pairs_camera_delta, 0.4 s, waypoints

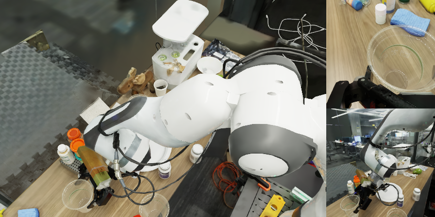R -259 284 871, -63 74 24, -58 -65 48, 82. Camera 978, 0 -59 -80

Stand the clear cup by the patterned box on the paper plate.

position x=-1 y=+2 z=+1 rotation rx=+0.1 ry=+0.7 rz=+0.0 grip=-1
